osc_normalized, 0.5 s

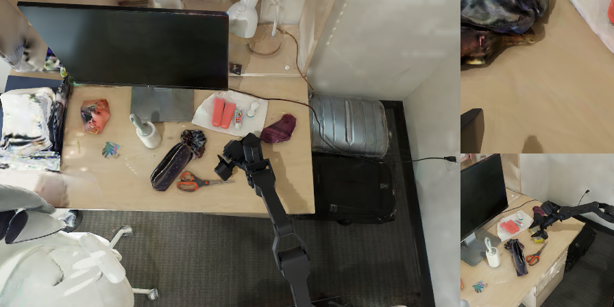R 658 134 55, 65 46 -60, 60 -80 4, 66. Camera 282 184 1183, 30 -5 -95, -17 -99 0

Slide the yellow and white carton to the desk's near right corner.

[0.058, 0.050, -0.083, 0.000, 0.000, 0.000, -0.53]
